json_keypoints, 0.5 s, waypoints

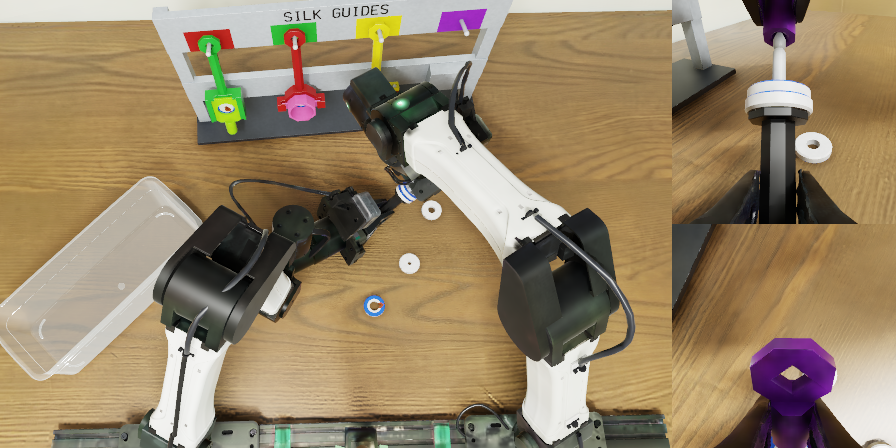R 391 -118 123, 21 -39 -90, -88 -47 -1, 17. L 351 -46 57, 48 -85 -19, -87 -49 -1, 15. Camera 43 39 904, 32 -1 -95, -2 -100 0
{"right": {"points": [364.9, -71.8, 230.9, 407.1, -109.5, 123.4, 374.1, -127.1, 123.2]}, "left": {"points": [293.1, 56.8, 80.0, 335.6, -54.4, 56.9, 366.4, -37.2, 57.4]}}

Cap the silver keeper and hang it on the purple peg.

{"right": {"points": [364.9, -70.7, 234.9, 400.2, -111.3, 127.2, 382.6, -120.7, 126.8]}, "left": {"points": [293.4, 57.2, 80.7, 342.2, -50.7, 58.4, 359.7, -41.0, 58.7]}}
